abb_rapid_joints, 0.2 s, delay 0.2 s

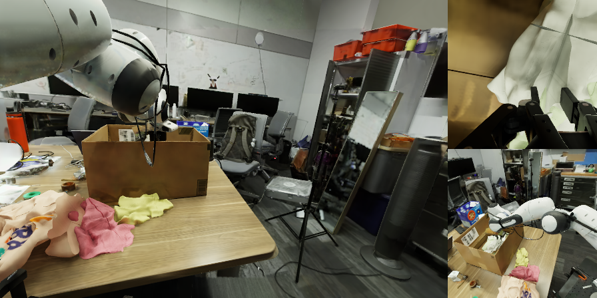R joints -3 68 26 -53 -30 122 71, 797 147 118, 9 1 -100, 77 64 8, 27. Camera 3 -260 450, 96 12 -27, 15 -99 9
MoveAbsJ [-3.2,68.3,25.8,-53.2,-29.5,121.8,70.6], vmax, fine, tool0;
g_MoveTo 26.7;

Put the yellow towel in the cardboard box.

MoveAbsJ [-2.4,70.5,25.6,-49.9,-29.1,118.8,70.6], vmax, fine, tool0;
g_MoveTo 58.0;
